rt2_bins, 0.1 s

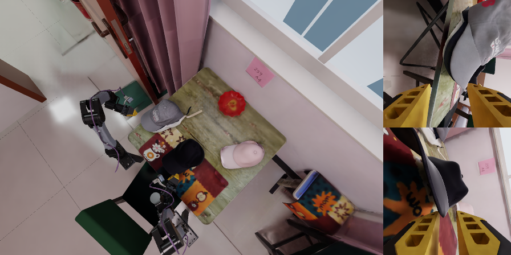R 189 -51 95, 93 31 -18, 27 -28 92, 20. L 253 451 53, 48 -74 -47, 21 -42 88, 50. Camera 275 -113 1256, 16 18 -97, 73 -68 -1

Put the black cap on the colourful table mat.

0 127 128 126 125 129 129 191 129 127 127 128 128 128 119
